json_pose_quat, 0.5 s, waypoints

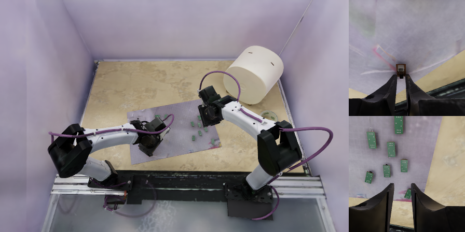R 291 -122 78, 33 13 -93, 34 -94 -1, 25. L 144 148 18, 13 -8 -99, -52 -85 0, 11. Camera -139 -23 915, 48 7 -87, 8 -100 -3
{"right": {"position": [0.291, -0.122, 0.078], "rotation": [0.037, -0.968, -0.169, -0.179], "gripper": 0.025}, "left": {"position": [0.144, 0.148, 0.018], "rotation": [0.019, 0.960, -0.271, 0.075], "gripper": 0.011}}

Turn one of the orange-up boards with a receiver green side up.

{"right": {"position": [0.290, -0.122, 0.078], "rotation": [0.039, -0.968, -0.168, -0.181], "gripper": 0.026}, "left": {"position": [0.150, 0.143, 0.034], "rotation": [0.038, 0.956, -0.269, 0.108], "gripper": 0.010}}
